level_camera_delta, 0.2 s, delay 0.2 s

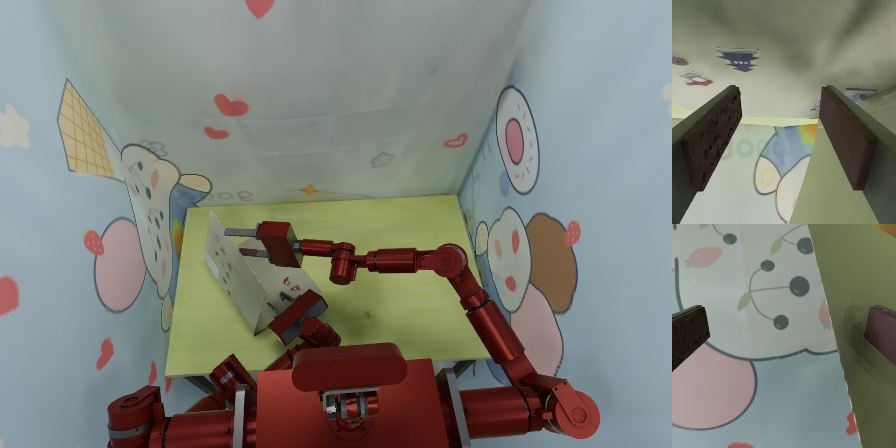R -280 937 560, -98 14 17, 14 99 -2, 94. L -196 1182 494, -57 56 60, -72 1 -69, 46. Camera 1218, -1 84 55, 100 1 0

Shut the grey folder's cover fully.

R500500500 L500480446538496517501
